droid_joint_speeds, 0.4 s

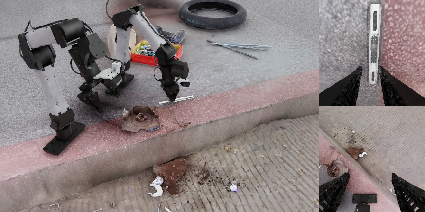R joints -14 78 100 -84 -6 -12, 279 -281 312, 48 -1 -88, -2 -100 0, 94. L joints -9 99 58 -45 -8 -53, 302 209 26, 9 13 -99, 70 -71 -3, 41. Camera 754 -940 881, -33 73 -59, 91 41 0

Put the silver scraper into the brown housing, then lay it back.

[0.00, 0.00, 0.00, 0.00, 0.00, 0.00, 0.00, 0.00, 0.05, -0.07, 0.12, 0.00, 0.00, 0.57]
